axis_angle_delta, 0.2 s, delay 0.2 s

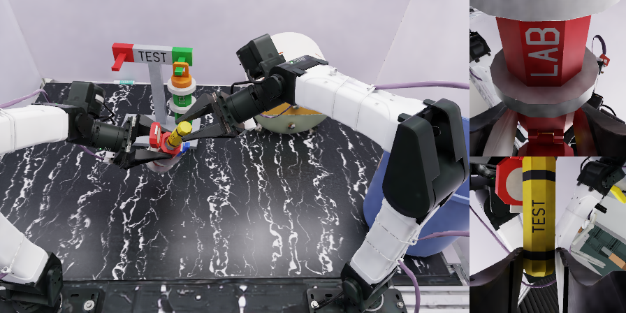R 234 43 269, -9 84 -53, -73 -42 -54, 26. L 276 98 181, 14 -89 -43, 91 -6 41, 46. Camera -254 -10 708, 69 -6 -72, -2 -100 6

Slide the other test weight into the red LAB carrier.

right position: -0.1 0.0 0.1; rotation: 0.71 0.38 0.59 0.5; gripper: 0.0
left position: 0.0 -0.1 -0.1; rotation: -0.29 0.92 -0.25 0.5; gripper: 0.0
